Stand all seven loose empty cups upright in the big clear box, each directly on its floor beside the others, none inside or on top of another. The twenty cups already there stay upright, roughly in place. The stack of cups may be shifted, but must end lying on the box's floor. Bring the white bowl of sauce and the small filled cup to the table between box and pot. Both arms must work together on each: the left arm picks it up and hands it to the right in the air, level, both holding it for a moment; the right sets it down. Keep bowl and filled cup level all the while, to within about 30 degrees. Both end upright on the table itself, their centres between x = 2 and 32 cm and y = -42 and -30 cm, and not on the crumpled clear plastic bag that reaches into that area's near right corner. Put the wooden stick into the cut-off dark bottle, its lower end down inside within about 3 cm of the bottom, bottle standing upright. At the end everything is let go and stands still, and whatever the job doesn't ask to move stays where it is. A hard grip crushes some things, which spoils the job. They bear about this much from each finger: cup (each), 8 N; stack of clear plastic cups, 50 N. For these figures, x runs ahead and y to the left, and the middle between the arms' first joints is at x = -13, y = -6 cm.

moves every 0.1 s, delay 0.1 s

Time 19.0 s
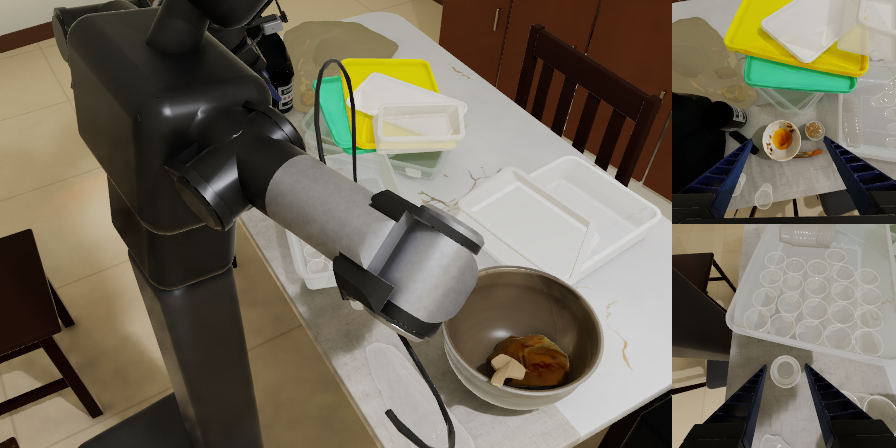C545 R508735449472577557589500545055e521630364 L463705571553583518534499406103e381684538

R500512500
R500507500500501501495e496510496
R500502499500501500495e495506496
R501500500501500500495
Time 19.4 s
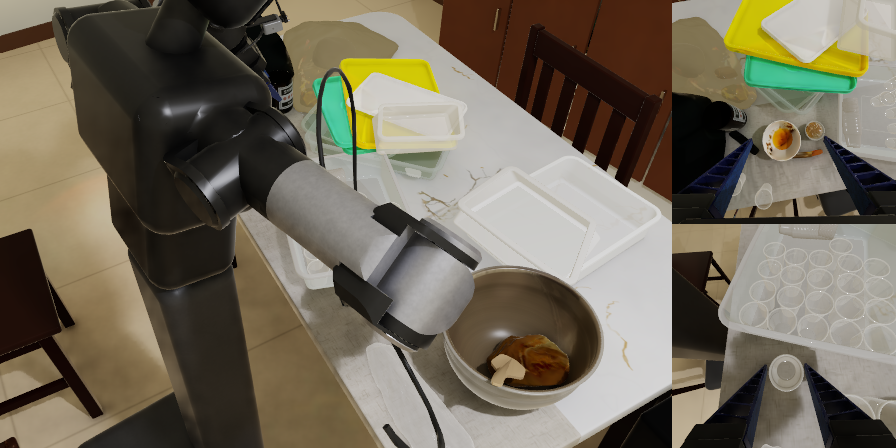C545 R508739449472577557590500544053e520634364 L463705571553583518534499406103e381684538

R499499501501500500495
R500500500500500500495
R499499500500500500495
R500499500500500500495
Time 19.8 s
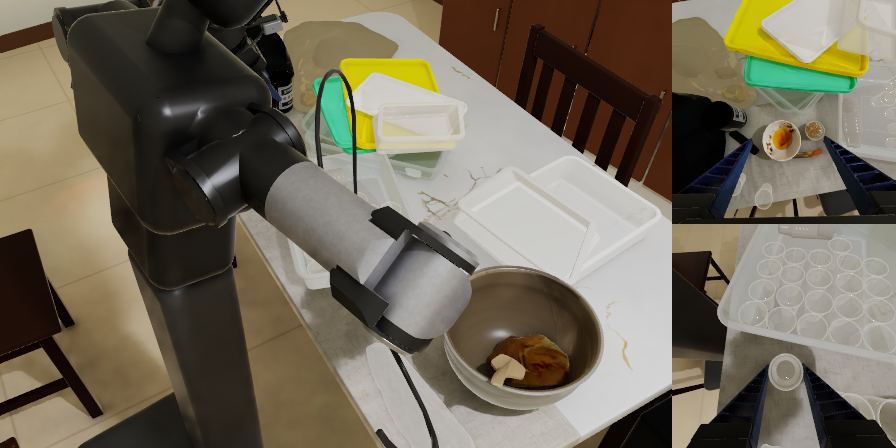C545 R508739449472577558590500544047e520635363 L463705571553583518534499406103e381684538

R500500500500500500495
R500500500500500500495
hold
hold
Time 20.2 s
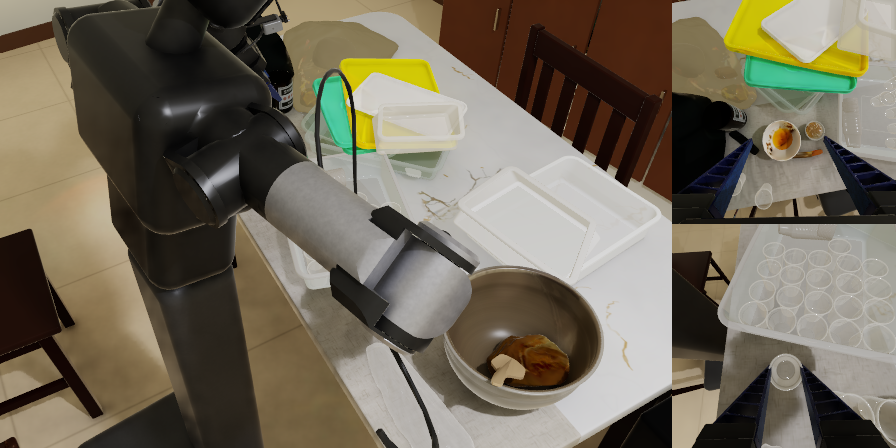C545 R508739449472576558590500544041e520635363 L463705571553583518534499406103e381684538

hold
hold
R500500500500500500495
R500500500500500500508
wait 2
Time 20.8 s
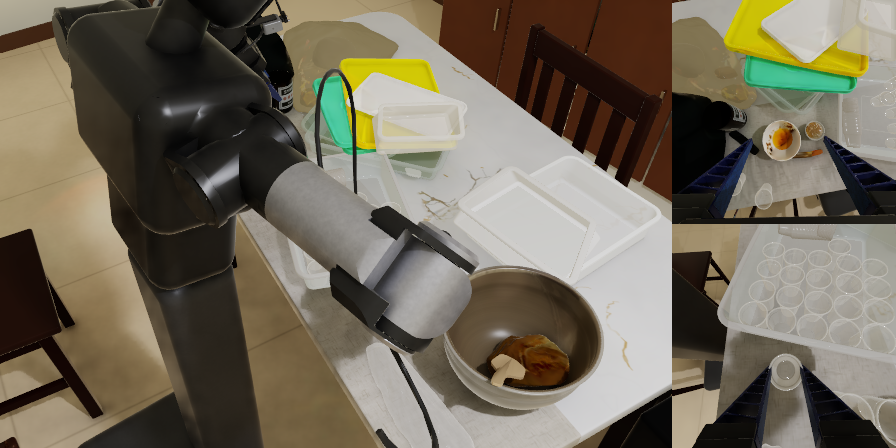C545 R508739449472576558590500544041e520635363 L463705571553583518534499406103e381684538

hold
R500483500
R500465500
R500456508500501500500
R500455515501502500500
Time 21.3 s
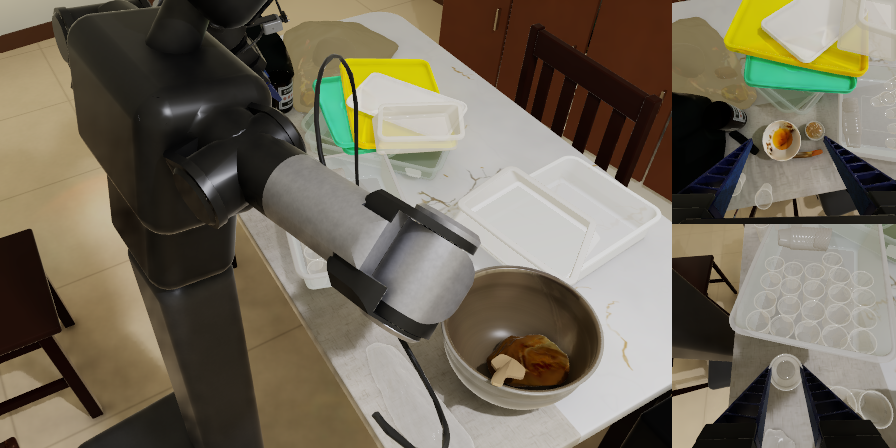C545 R508730449472577558590501543041e519627363 L463705571553583518534499406103e381684538

R501471526501506499500
R501487533500510499500
R499492538501510500500
R500494541502511499500
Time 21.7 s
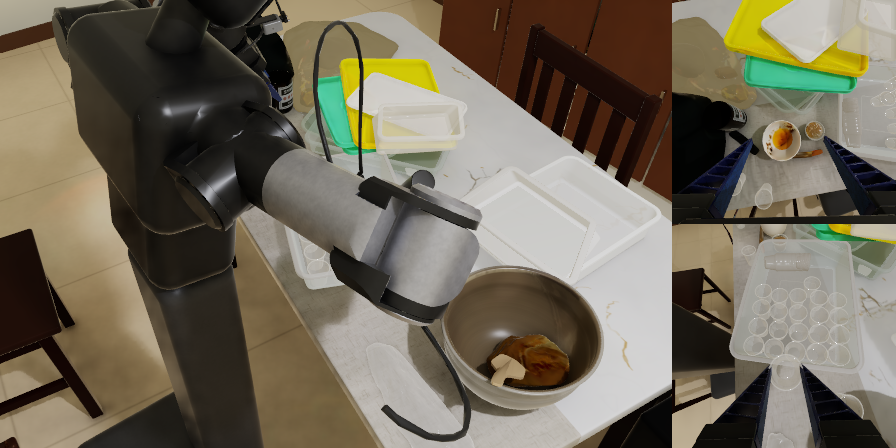C545 R509721457478577559594501535041e520623364 L463705571553583518534499406103e381684538

R501494541502510499500
R500494538501509500500
R502495538501510499500
R501496538501510499500e505549524
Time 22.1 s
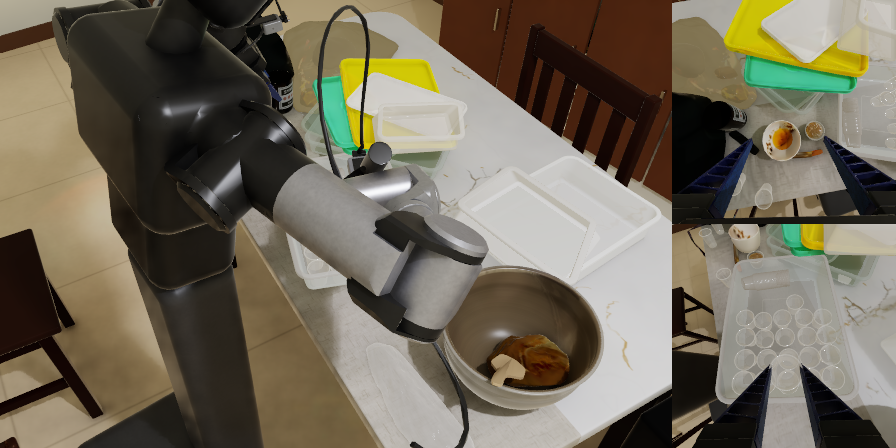C545 R509719474490577563599500516041e525641371 L463705571553583518534499406103e381684538

R500496537501509500500e504547529
R502496537501510500500
R504498537501511499500
R502499536501510500500
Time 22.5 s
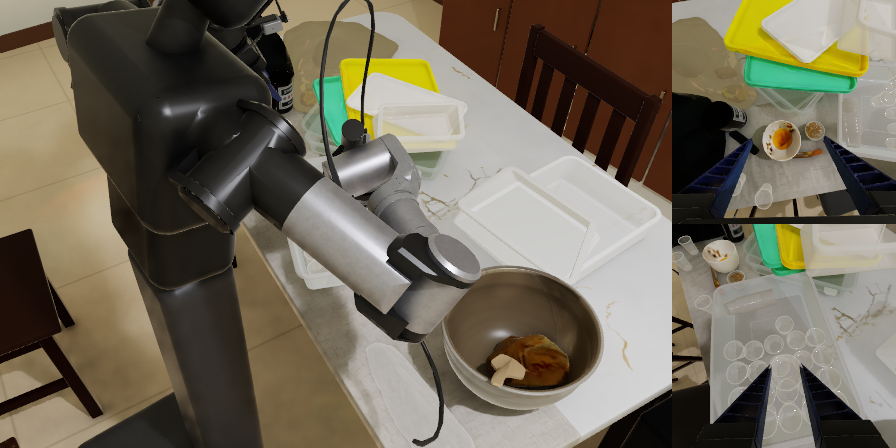C545 R510718489500577564600500500041e526659384 L463705571553583518534499406103e381684538

R501500535500510500500
R502500536500510499500
R501500536500510500500
R502501535500510500500
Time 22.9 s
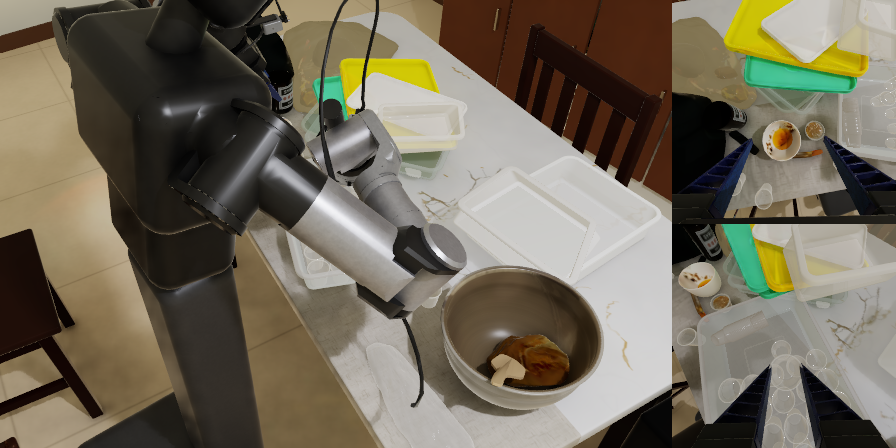C545 R510718504510577563599500484041e526671403 L463705571553583518534499406103e381684538

R503501535500510499500
R502501534500510500500
R501500521500506500500
R502502516500506499500
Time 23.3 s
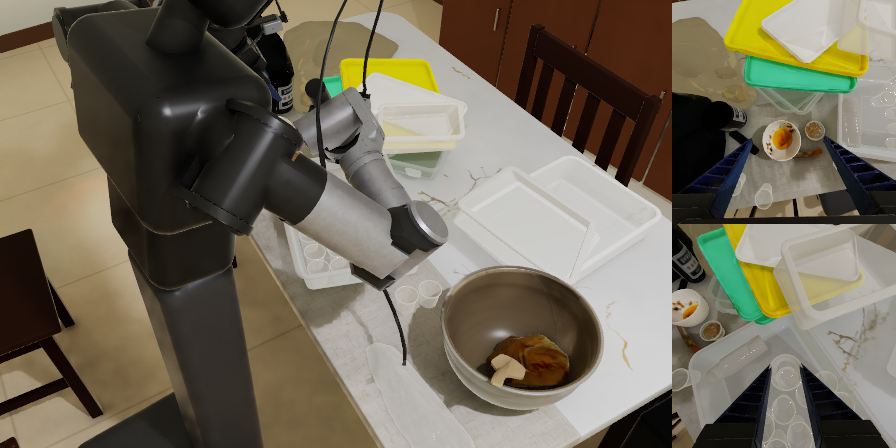C545 R511719517519577562596500470041e522676419 L463705571553583518534499406103e381684538

R502504519500508499500
R500503519500507500500
R502502512499504500500
R501505507
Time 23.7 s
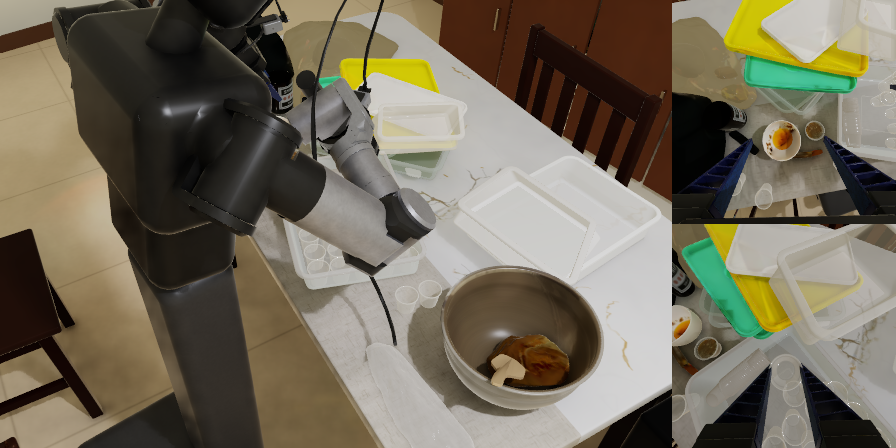C545 R511720525525576559592500460041e519678428 L463705571553583518534499406103e381684538

R501508505e494506502
R500508504e494506500
R500508503
R500507503
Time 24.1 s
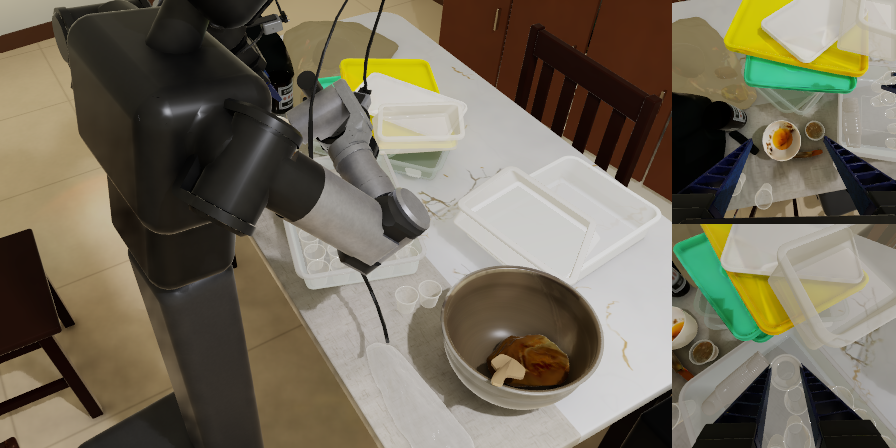C545 R512722526526577559592500460041e517679430 L463705571553583518534499406103e381684538

R500507503
R500507503
R500505502
R500502501
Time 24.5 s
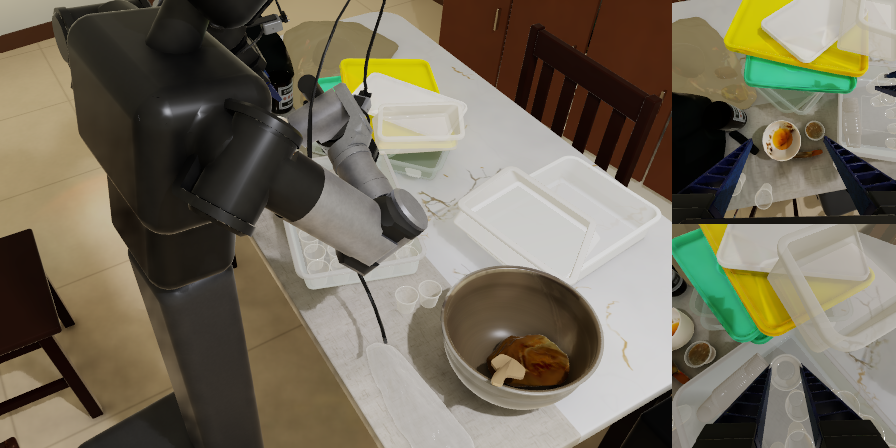C545 R512725528526577559592500460041e516679430 L463705571553583518534499406103e381684538

R500500501
R499500501
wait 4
R503507502
R507514505501500499500
R505519502
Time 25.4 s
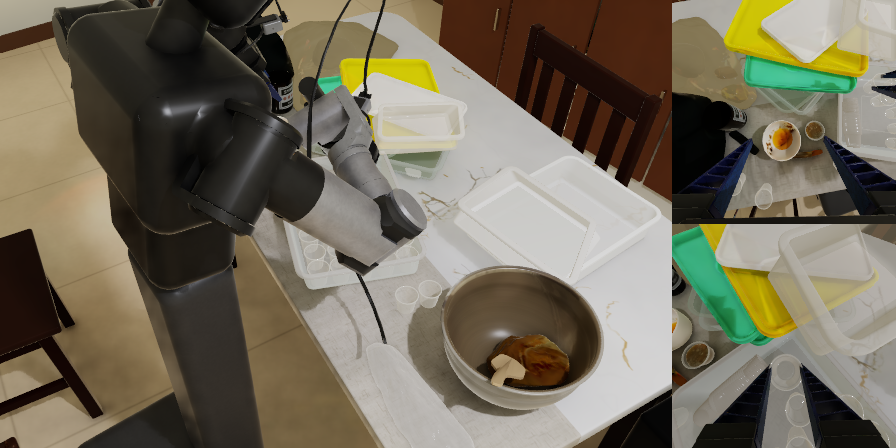C545 R512727529526576559592500460041e516680430 L463705571553583518534499406103e381684538

R501519499
R499515498
R500510499
R500508500
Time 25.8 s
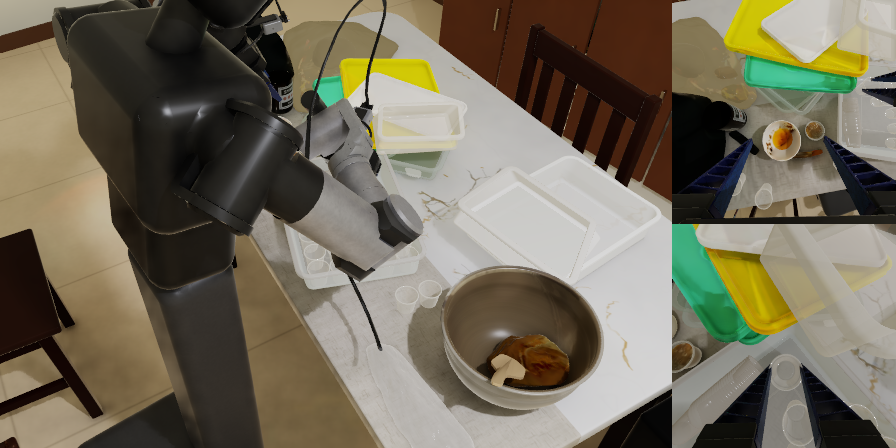C545 R513733529527576559592499460041e514681429 L463705571553583518534499406103e381684538

R500508499
R499508499
R499508499
R500505499
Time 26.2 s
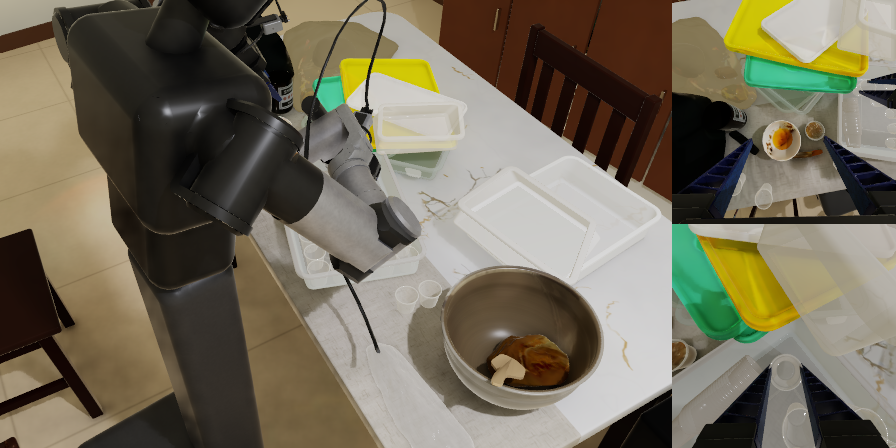C545 R513736529527576559592499460041e514682428 L463705571553583518534499406103e381684538

R500505499
R500506500
R499505499500500501514
R499502499500500501508
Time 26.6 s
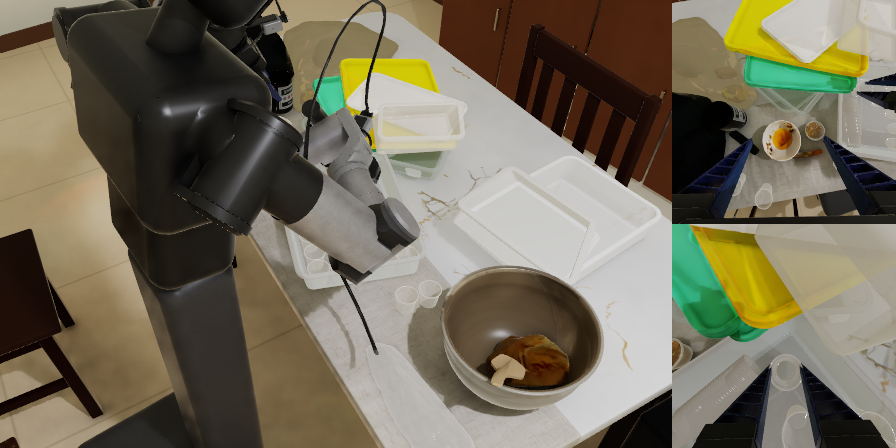C545 R513738530527576559592499460041e513683428 L463705571553583518534499406103e381684538

hold
hold
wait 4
R499483498500501500506
R498467497499501500506
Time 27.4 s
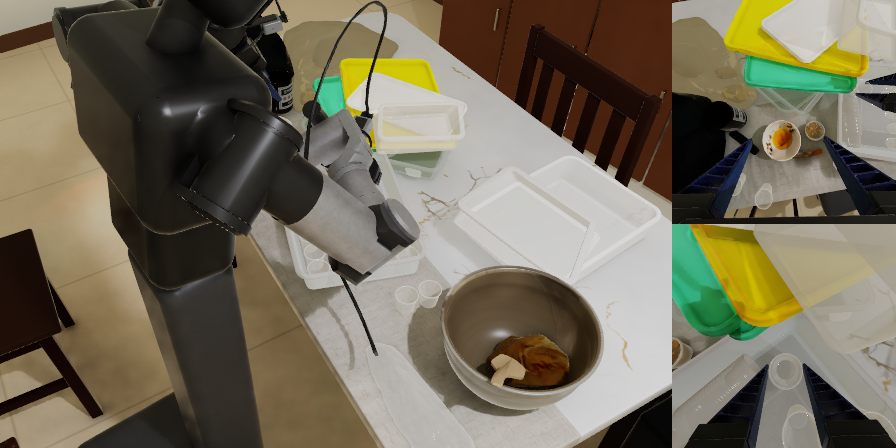C545 R513738529526576559592500460050e513683428 L463705571553583518534499406103e381684538

R499465490499500500500
R501472479498501501500
R503484472496502502500
R505492470496502503500
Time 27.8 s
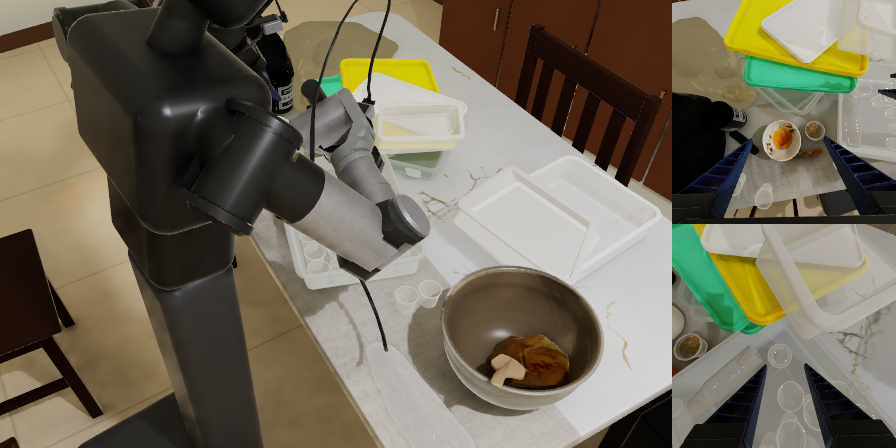C545 R513726522526579555591499458055e517679426 L463705571553583518534499406103e381684538

R507497468495502503500
R507496468495502503500
R507496468496502503500
R507497468496502503500
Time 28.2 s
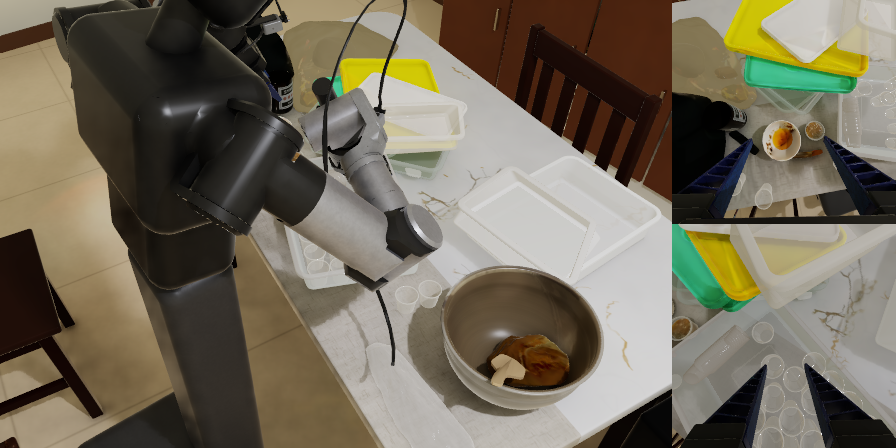C545 R516724510524584549590500456055e520678419 L463705571553583518534499406103e381684538

R507497467495502503500
R508497468495502502500
R508497468495502502500
R507498468495502503500e511483477
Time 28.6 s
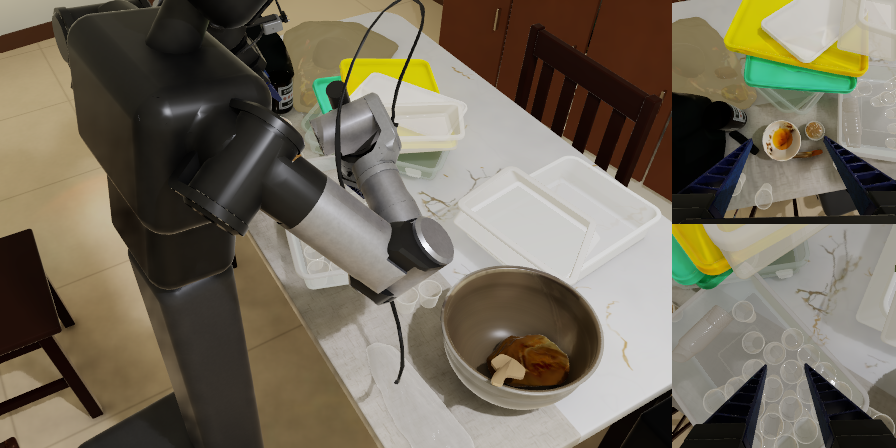C545 R520723494522589541588500453055e524674409 L463705571553583518534499406103e381684538

R507498468496502503500e512480476
R508497469496502502500
R507498468495502503500
R508499467495502503500
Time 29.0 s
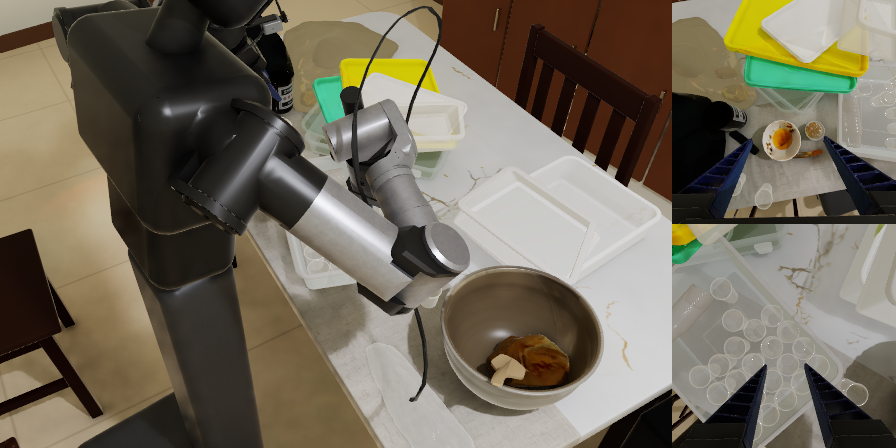C545 R523723480518592534587501450055e527668399 L463705571553583518534499406103e381684538

R508500467495502502500
R507500468495502502500e504477475
R507500468495502503500e504474475
R508500468495502503500
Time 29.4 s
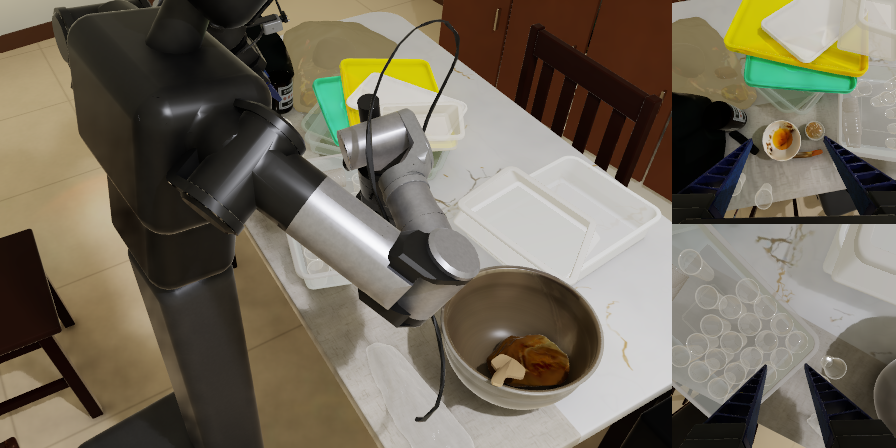C545 R526723466515595526585500448055e528661389 L463705571553583518534499406103e381684538

R508500468495502503500
R508500468496502502500
R505500481498502501500
R503503484497501502500
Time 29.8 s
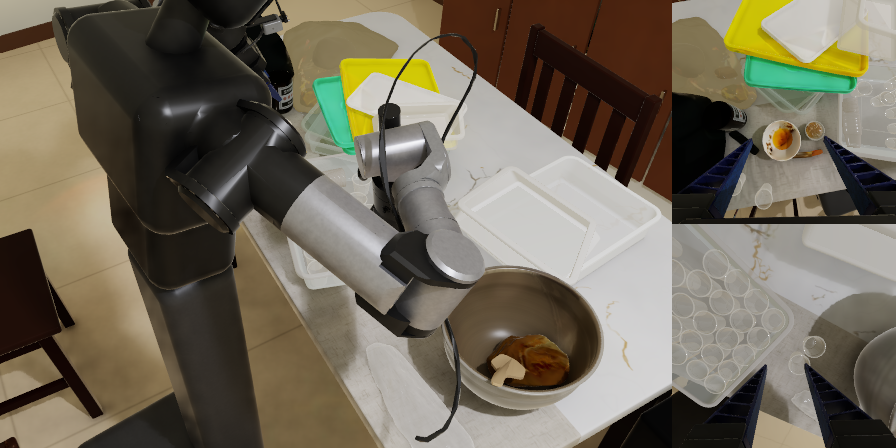C545 R529723454512597520584500446055e527653380 L463705571553583518534499406103e381684538

R503504482497501502500
R505504482497502501500
R503503488498501501500
R502506494
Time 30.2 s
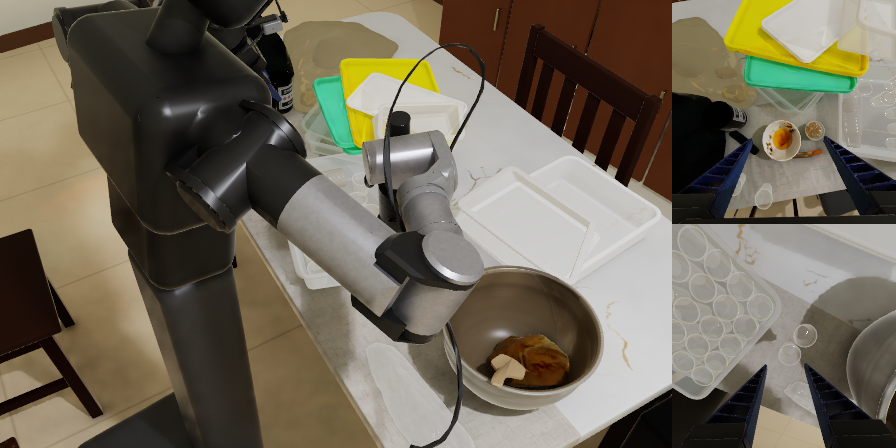C545 R530724446510598515583500445055e526650375 L463705571553583518534499406103e381684538

R501509497
R501510498
R500509499
R500508499
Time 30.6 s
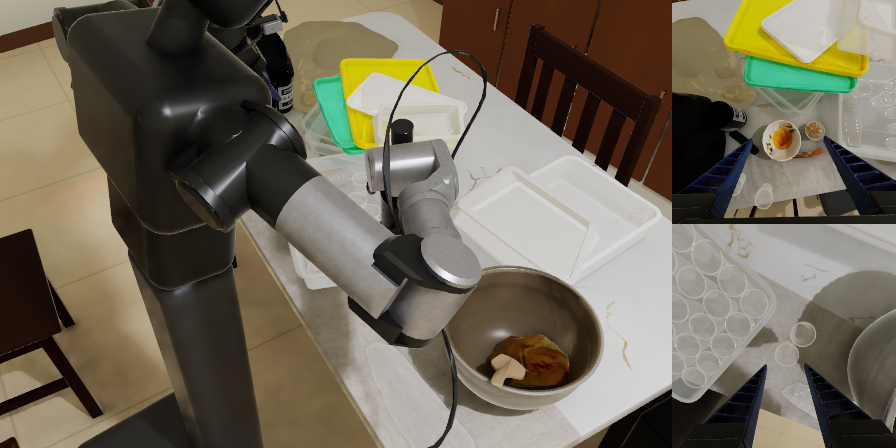C545 R531727445510598515583500444055e525650374 L463705571553583518534499406103e381684538

R500508498
R501508498
R501505499
R500502500
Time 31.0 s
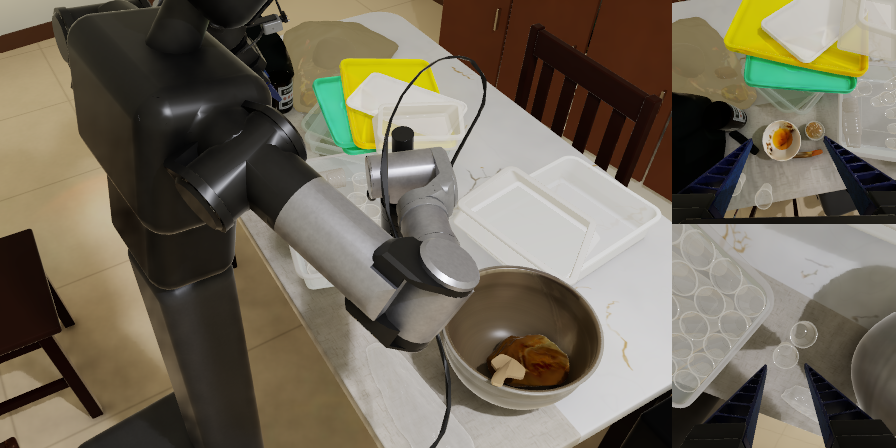C545 R531730444510598515583500444055e524651374 L463705571553583518534499406103e381684538

hold
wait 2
R501509501
R501517501
R500518500
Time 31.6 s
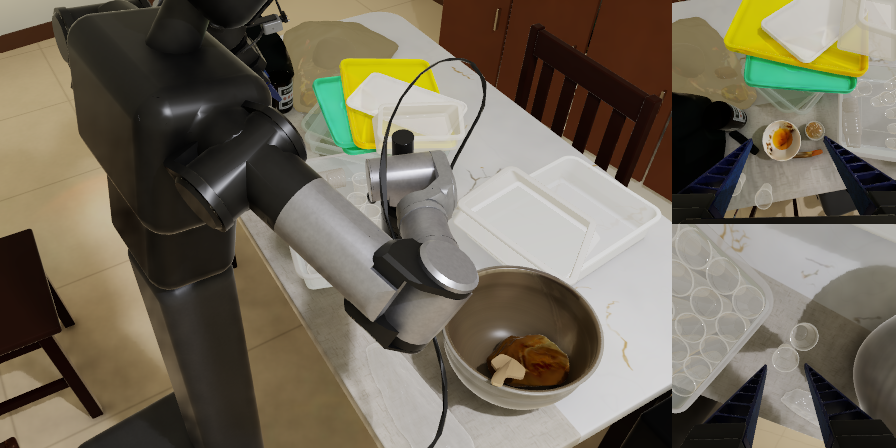C545 R531733445510598515583500444055e524653374 L463705571553583518534499406103e381684538

R500516500
R500514500
R500513499
R500507499499500501495
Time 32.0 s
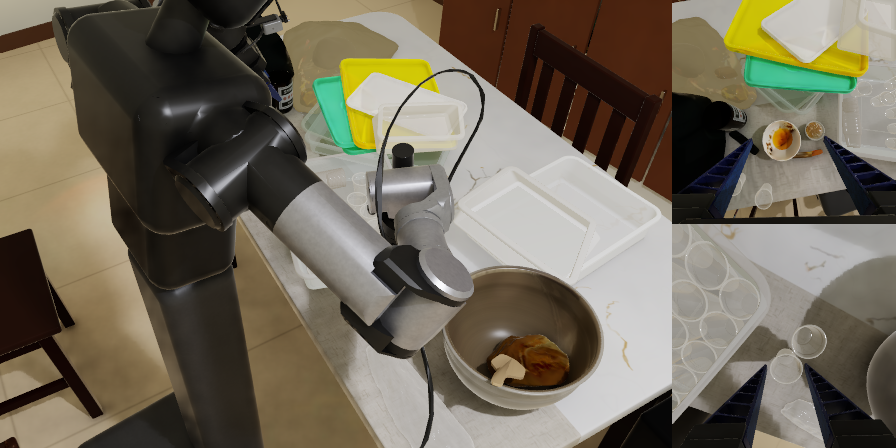C545 R531739445510598515583500444055e523656375 L463705571553583518534499406103e381684538

R500502499499500501495
R501500501500500500495
R500500501500500500495
R500500500500500500495
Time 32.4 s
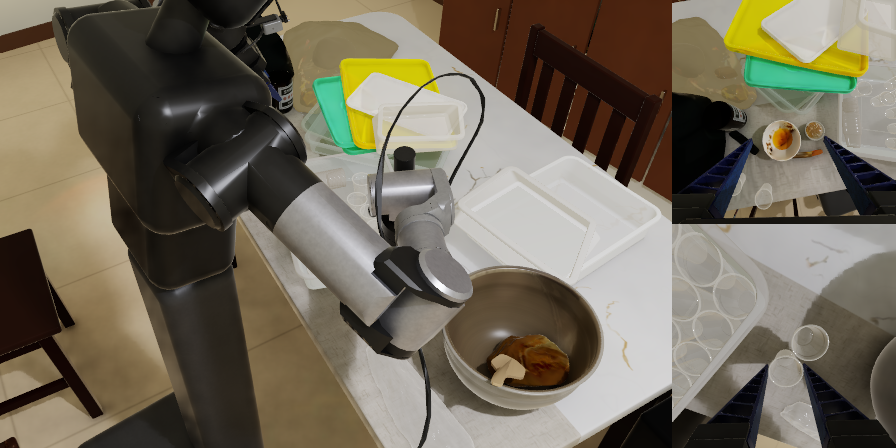C545 R531740444509599514583500444050e523657375 L463705571553583518534499406103e381684538

R501500500500500500495
R501500500500500500495
R500499500500500500495
R500499500500500500495
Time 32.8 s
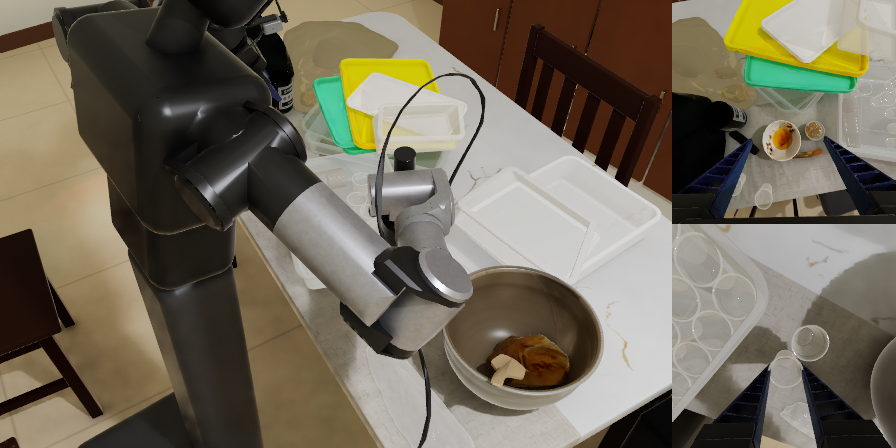C545 R531740444509599514583500444042e523657375 L463705571553583518534499406103e381684538

hold
hold
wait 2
R500500501500500500495
R500500500500500500495
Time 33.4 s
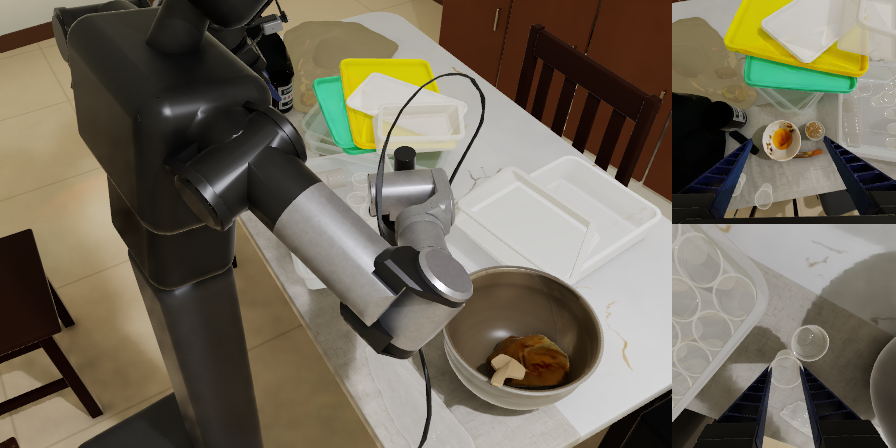C545 R531740444509599514583500444040e523657375 L463705571553583518534499406103e381684538

R500500500500500500495
R499501500500500500508
hold
R500482500
